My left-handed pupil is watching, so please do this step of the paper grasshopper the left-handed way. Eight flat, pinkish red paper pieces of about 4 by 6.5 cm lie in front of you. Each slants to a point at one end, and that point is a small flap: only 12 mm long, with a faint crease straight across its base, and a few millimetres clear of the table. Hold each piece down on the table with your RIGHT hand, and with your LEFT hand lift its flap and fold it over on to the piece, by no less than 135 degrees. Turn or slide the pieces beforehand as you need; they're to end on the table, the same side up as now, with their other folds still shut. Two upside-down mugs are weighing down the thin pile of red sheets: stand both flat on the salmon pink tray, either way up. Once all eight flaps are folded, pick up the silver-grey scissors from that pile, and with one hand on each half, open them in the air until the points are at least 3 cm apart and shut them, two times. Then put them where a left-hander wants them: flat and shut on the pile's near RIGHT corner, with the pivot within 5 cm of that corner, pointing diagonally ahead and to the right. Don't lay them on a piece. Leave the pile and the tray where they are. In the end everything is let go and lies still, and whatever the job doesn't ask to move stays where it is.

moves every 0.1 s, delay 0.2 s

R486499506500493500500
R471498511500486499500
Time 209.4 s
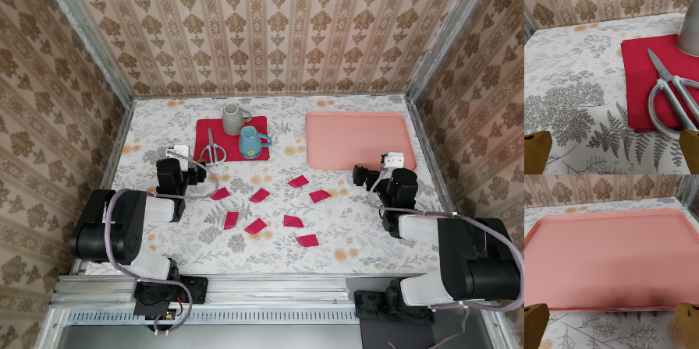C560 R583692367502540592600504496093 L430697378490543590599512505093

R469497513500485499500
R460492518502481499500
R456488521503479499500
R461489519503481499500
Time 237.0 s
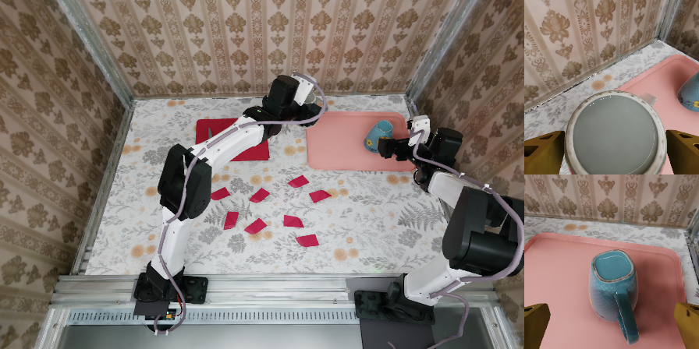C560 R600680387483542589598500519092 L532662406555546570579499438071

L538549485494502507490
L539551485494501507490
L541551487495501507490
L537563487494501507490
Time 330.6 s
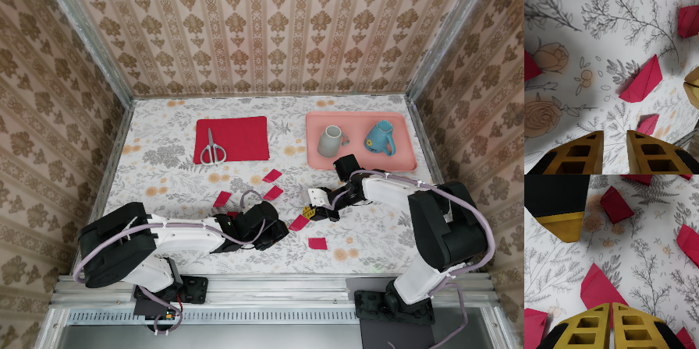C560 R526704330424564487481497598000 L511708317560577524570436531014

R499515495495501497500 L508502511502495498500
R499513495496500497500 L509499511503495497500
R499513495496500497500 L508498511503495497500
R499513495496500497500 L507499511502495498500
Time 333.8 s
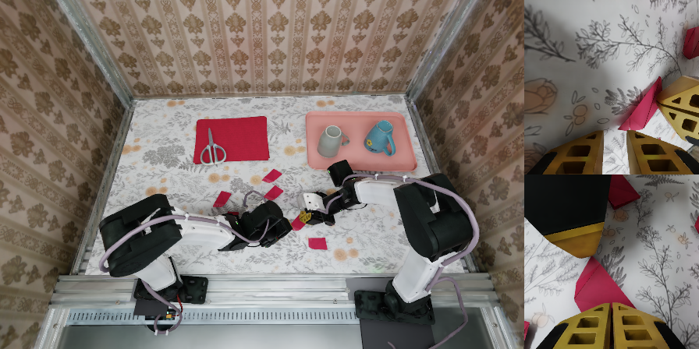C560 R524711329426565485481501598000 L514712322559576529568435533014

R501504500 L506501503
R502506499 L505501502
R502507498 L504498500
R503507498 L505496500
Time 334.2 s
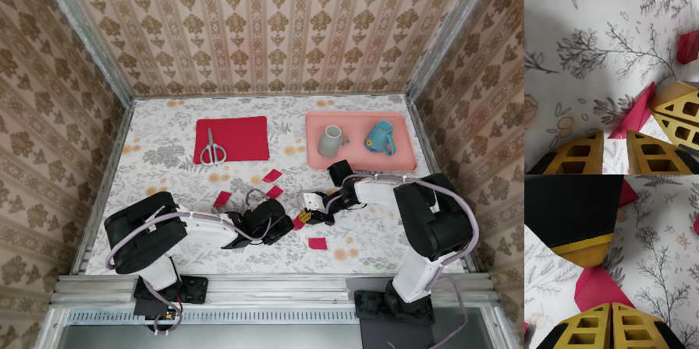C560 R524711329425565486481500598000 L516712324559575530567434534014

R503506498 L506493499
R503506498 L507491498
R503505498 L509490498
R503504498 L510490499
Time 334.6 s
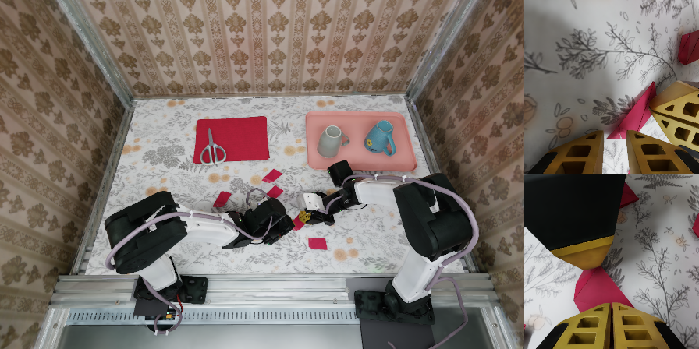C560 R524712329425564486481499598000 L516712324558576529568435534014

R503504498 L510490500500502498500
R503504499 L510490500501502498500
R502504499 L510490500501502497500
R502504499 L510490500501502497500
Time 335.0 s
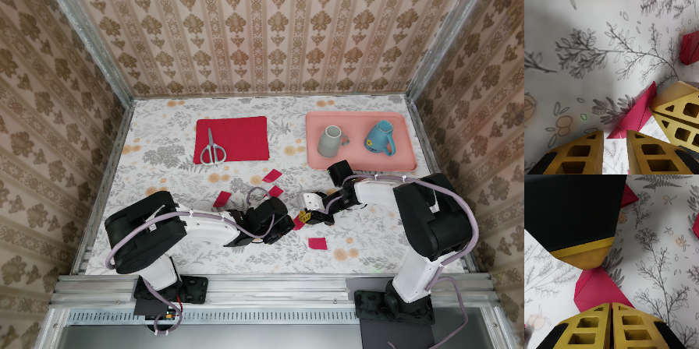C560 R523712330425564486481499598000 L516712324557577528569437535014

R502503499 L510490500501502496500
R502503499 L510490500501502496500
R502503499 L509491500502502496500
R502503499 L509491500502502496500
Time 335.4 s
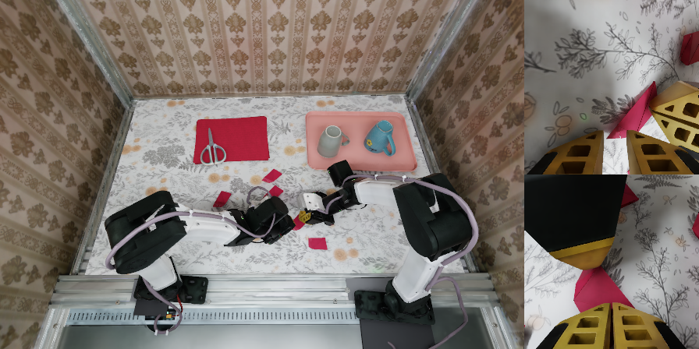C560 R523712330425564486481499598000 L516712324556578528570437535014

R502503499 L508491500502502496500
R502503499 L508492500502502497500
R501503498 L507493500501502497500
R501503498 L506494500501501497500
R501503498 L501498499
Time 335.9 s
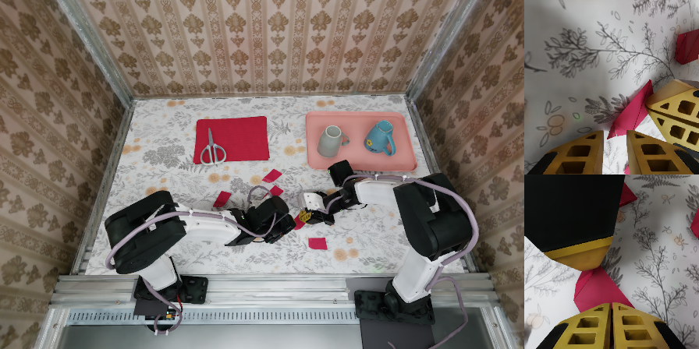C560 R524712330425564486481499598000 L517711324557577528569436534014

R501503498 L497502497
R502503498 L492507496498500504500
R502503498 L490509496498500505500
R502503498 L490509496498500505500
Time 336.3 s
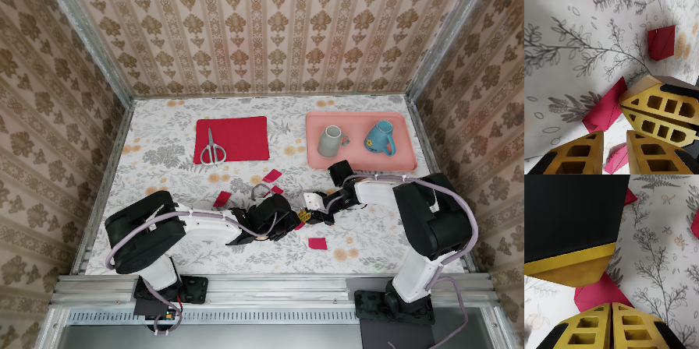C560 R524712330424564486481499598000 L521708325562573530565431532014

R502503498 L490509496498500504500
R501503498 L491508496498500504500
R501503498 L491508497498500504500
R501503498 L492507497499500503500
R501503498 L494505498
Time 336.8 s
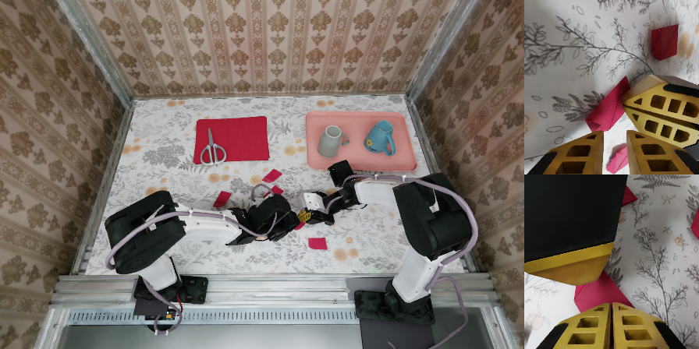C560 R524712330424564486481499598000 L520708325561574529566432532014

R501503498 L496503499
R501503498
R501503498 L501498501
R501503498 L501498501
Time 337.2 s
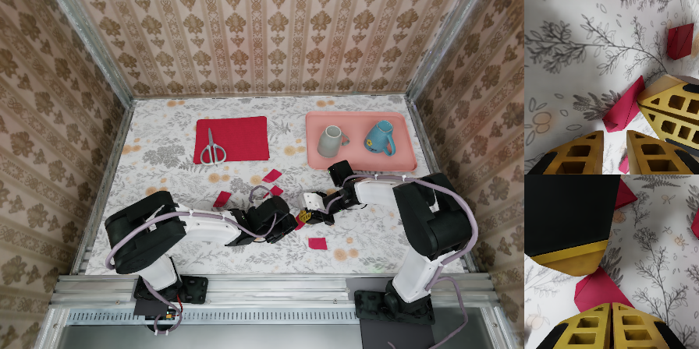C560 R524712330424564486481499598000 L518710324559576528568435533014

R501503498 L501498501
R501503498
R501503498
R501503498
R502503498
R501503498
R501503498 L502498503
R501502498 L504496505
R502503498 L506497506
R502504498 L507497506
R502504498 L509499506
R502504497 L510501507
R502504497 L510505508
R502503498 L509509508
R501503498 L509510508
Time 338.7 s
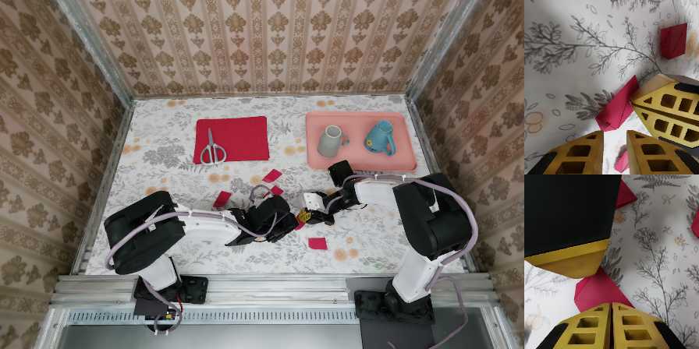C560 R524712330424564486481499598000 L519709324560575528568434532014

R501502498 L510507509
R501502498 L512503511
R501501498 L512501512
L513500512
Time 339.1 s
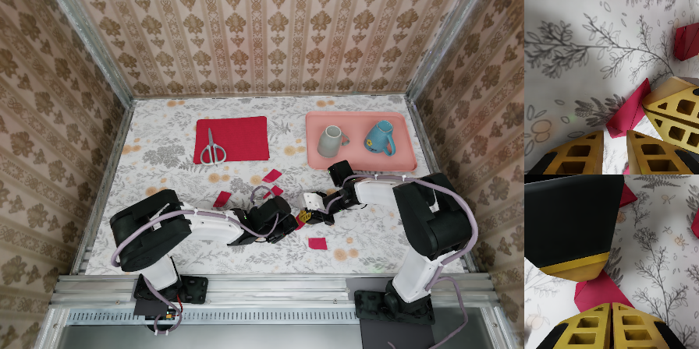C560 R524712330424564486481499598000 L519712324558577527570436532014

R501500499 L512500511
L512500511
R501499499 L512501511
R500495499 L512500511
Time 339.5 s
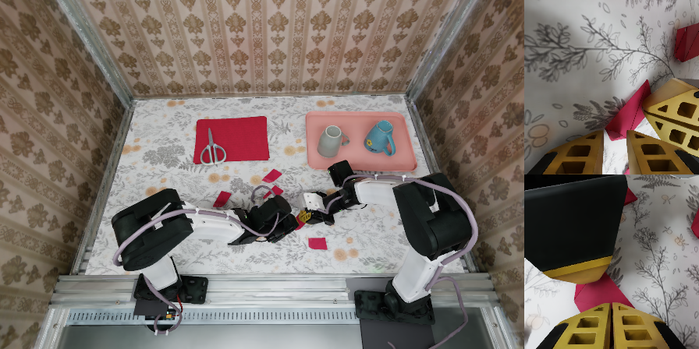C560 R524712330424564486481499598000 L519712324558577527570436532014

R500490499 L512500511
R502485501 L512499511
R503479502 L512499511
R504476502 L511498510
R503473503 L509497509
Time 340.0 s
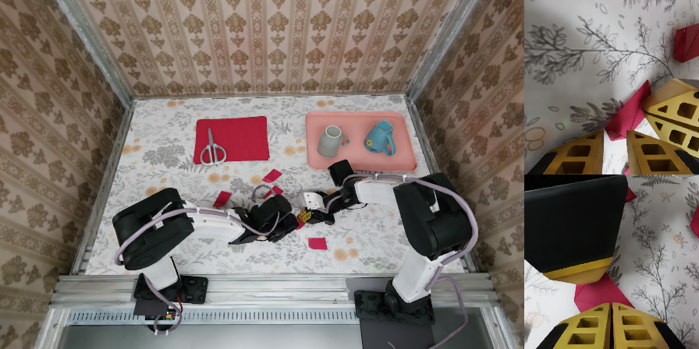C560 R524712330426565486482500598000 L519712325558577526570436532014

R502473504502499502500 L508490509
R499473506504499504500 L508483509
R497474507505498505500 L507483509
R496474508506498506500 L503483505
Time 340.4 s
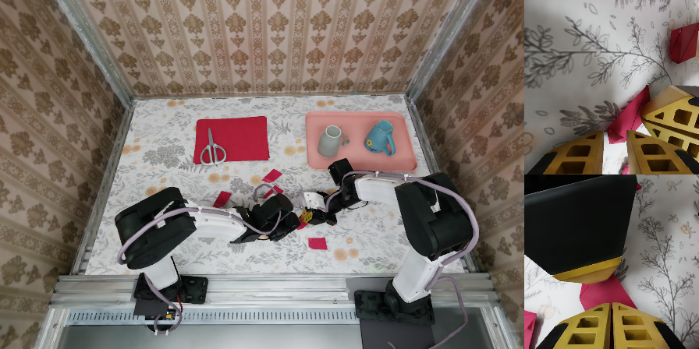C560 R526712329429568483482506598000 L521712325559577526570436532014

R496474509506498506500 L500482503501499498500
R496474509506499506500 L497481501501499498500
R495475510507499506500 L495482500
R495479510506499506500 L493487498
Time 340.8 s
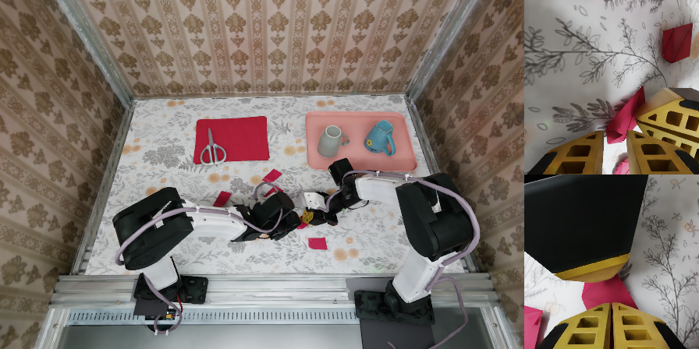C560 R526711328430569482482507598000 L521710326559576527569436532014

R495486508504499505500 L491493496
R496493503502500504500 L489496495
R497497500 L489499494
R498498499 L489501495
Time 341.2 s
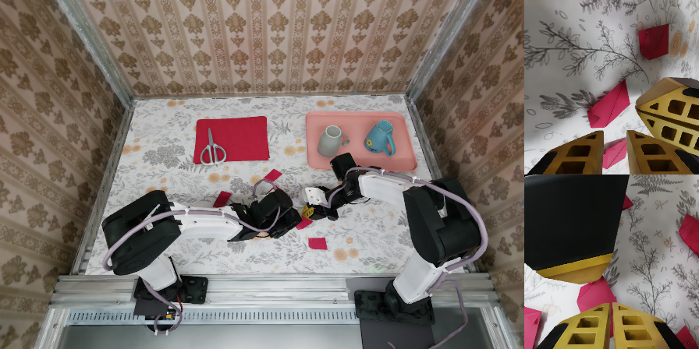C560 R525706331427567485481501598000 L521705326561574528567433531014

L490504495499499503500
L490505496499499503500
R500502500 L491505496499499502500
R500503500 L491504497499498502500
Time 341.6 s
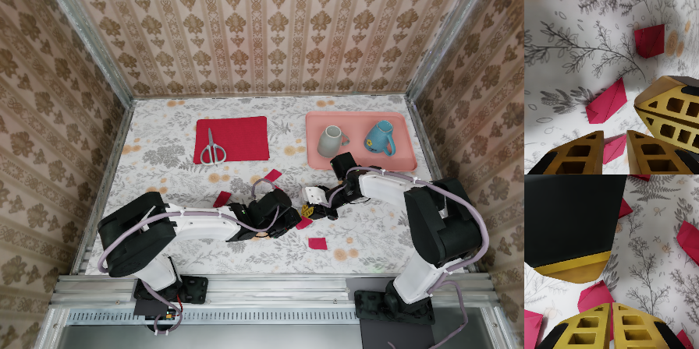C560 R525704331426566485481500598000 L520704325561574528567433531014

R500503500 L494502497
R500502500 L496501499
L498501500
L498501500
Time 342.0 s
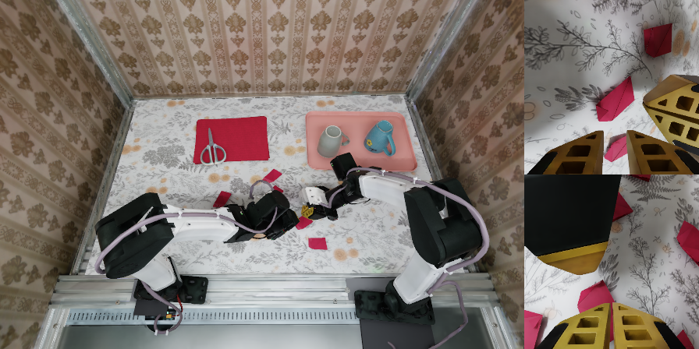C560 R525705331426566485481500598000 L519705325560575527568434531014

hold
hold
hold
hold
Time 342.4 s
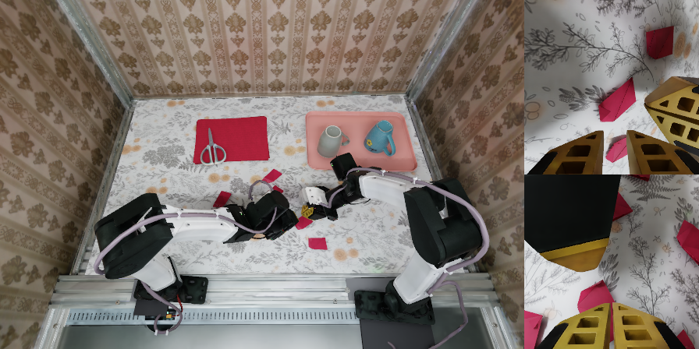C560 R525705331426566486481500598000 L518705325559575528568434533014

hold
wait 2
R503500498 L493494497500503500500
R505498497 L485488493500506500500
R507496496 L481495492499508500500
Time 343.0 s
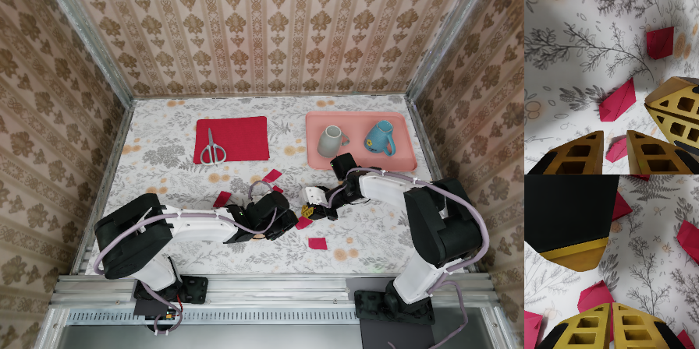C560 R525705331426566486481500598000 L518705324559575528568434533014

R508494497 L483505492499510501500
R507495496 L487514494499509502500
R505501494 L495516496499507501500
R503506493 L504511500499506499500
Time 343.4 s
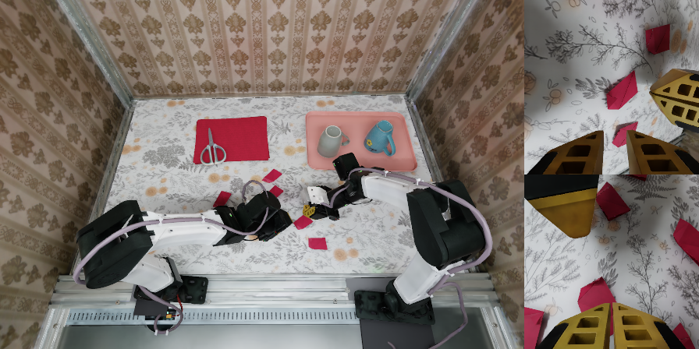C560 R526704331426566487483499598000 L513703322560575527569434530014

R503508493 L510508504500505498500
R502508496 L512509506500504497500
R502507498 L511508506500503497500
R501508499 L512505507500503497500
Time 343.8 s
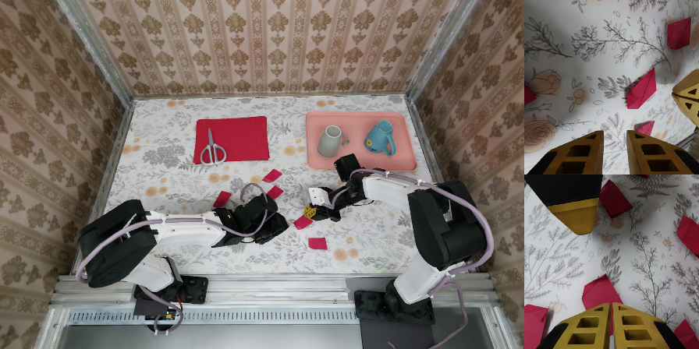C560 R527705330426566487483500599000 L511707321559577524572436529014

R501510499 L513505508501503497500
R501512499 L514506509500503497500
R501511499 L514504509501503496500
R501510499 L514499508501503496500
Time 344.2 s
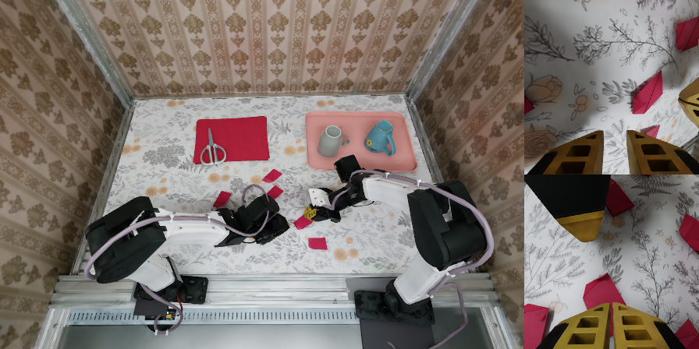C560 R527705330426566487483500599000 L512709321558578523572437529014

R501510499 L514496508501503495500
R501510499 L513496507501503496500
R501508499 L513496507501503496500
R501504499 L512496507501503496500
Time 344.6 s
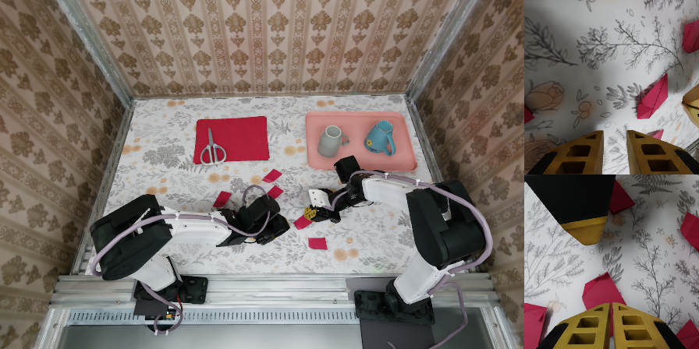C560 R527707330426566487482500598000 L512710322558578523572437529014

L511496506501503496500
L508496504501502497500
L505497502
L502499500
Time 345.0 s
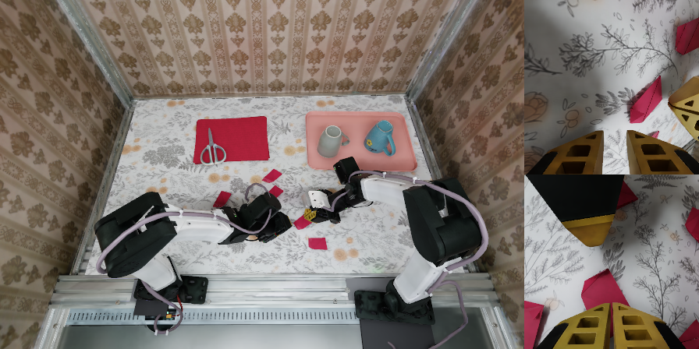C560 R527708330426566486481500598000 L514710323560576523571436527014

hold
hold
hold
R500505501 L501502500
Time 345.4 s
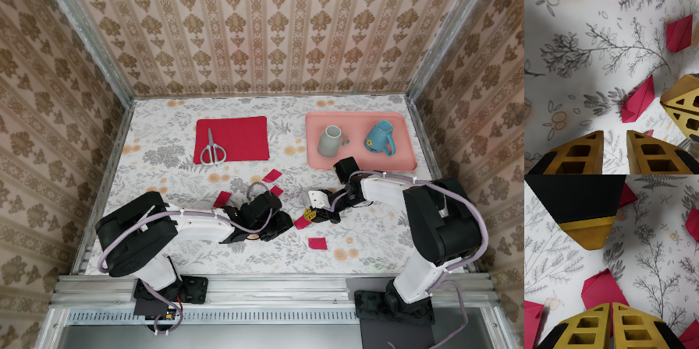C560 R527708330426566486481500598000 L515709323562575522571434526014

R499511502 L503503500
R499513501 L504502500
R500511501 L505500500
R500506501 L506499500
R500505502 L507499500
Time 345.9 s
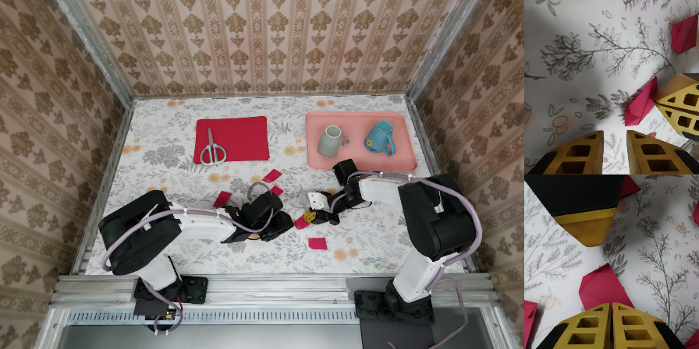C560 R527711329426566485481501598000 L516710324561576522571435526014

R501505501 L506500501
R501505500 L505500501
R502505500 L505500501
R502506500 L505500501
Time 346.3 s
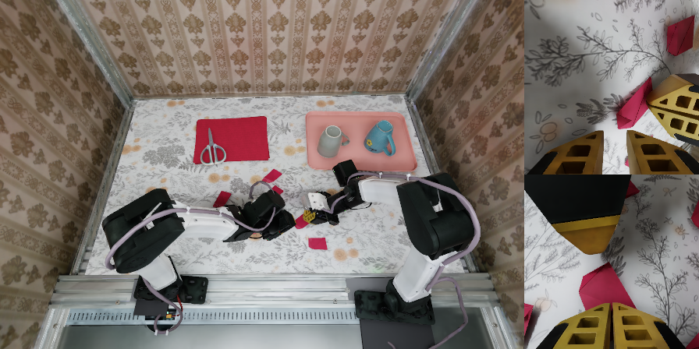C560 R527712330425564486481500598000 L517710325561576522571435526014

R502506499 L505499501
R503507499 L505499501
R503506499 L505499501
R503505499 L504499500
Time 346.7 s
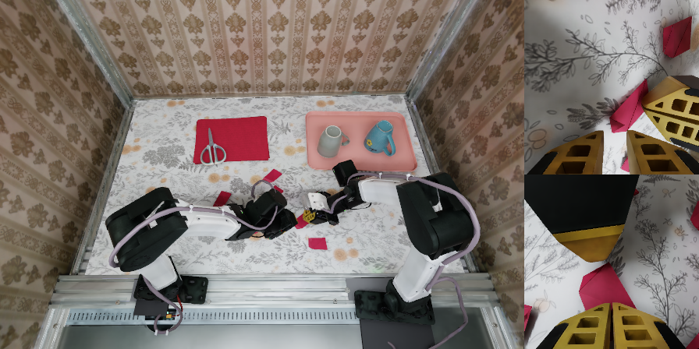C560 R527712330424564486481499598000 L518710325562576522571434526014

R503504499 L503500499
R503503500 L503501499
R503503500 L501502498
R503503500 L500503497
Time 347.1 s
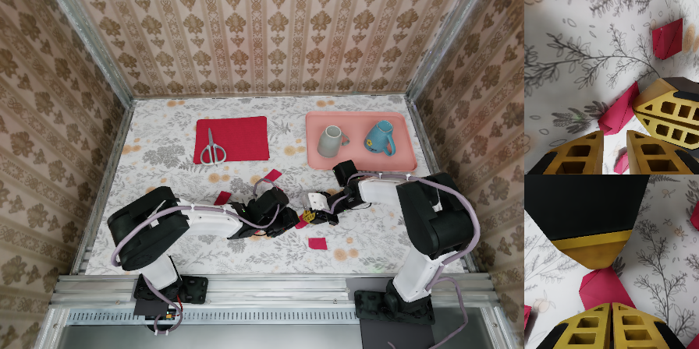C560 R527712330424564486481499598000 L520709326562575523570434526014

R503503500 L499502497
R503503500 L499502497
R502503500 L499502497
R502503500 L499503497
R503503500 L498503497
R502503500 L498503497
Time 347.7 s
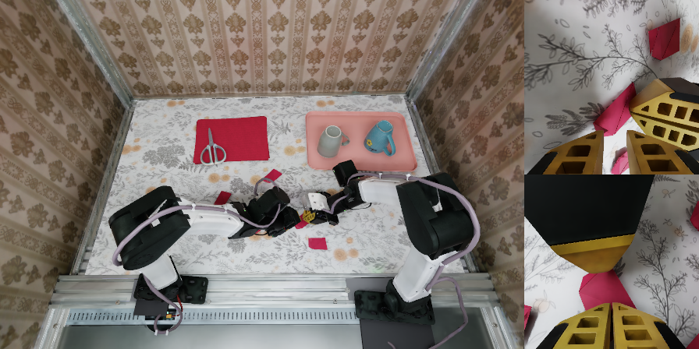C560 R527712330424564486481499598000 L521709327563575523570433525014

R502502499 L497503499
R502502499 L497503499
R502502500 L498502500
R502502500 L498502500
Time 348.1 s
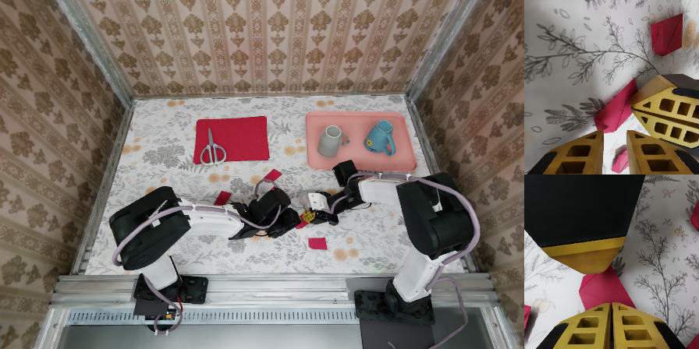C560 R527712330424564486481499598000 L521709326562575522570434526014

R502502499
R501502499
R501502499
R501502499
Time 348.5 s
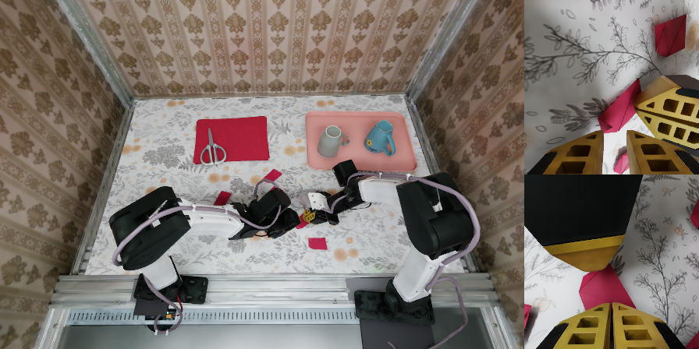C560 R527712330425564486481500598000 L521710326562576522571434527014

R501502500
R501502499
R501503499 L501500502
R502505499 L502500504
R502504499 L504500505
R501503499 L506499506
R501503499 L505498505
R501503499 L504498504
